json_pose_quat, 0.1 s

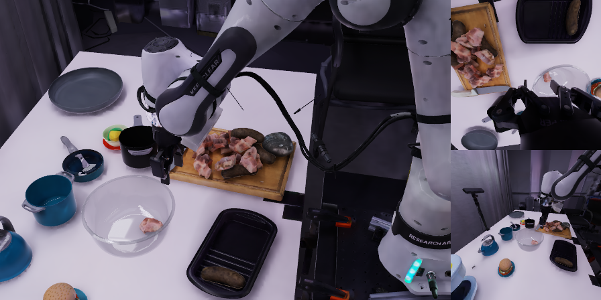R 553 -95 155, 1 0 -100, 20 98 1, 64. Camera 260 712 970, 15 -74 -66, -98 -20 0
{"arm": {"position": [0.553, -0.095, 0.155], "rotation": [0.004, 0.102, 0.995, 0.002], "gripper": 0.064}}

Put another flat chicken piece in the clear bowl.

{"arm": {"position": [0.519, -0.124, 0.165], "rotation": [0.001, 0.164, 0.986, 0.001]}}
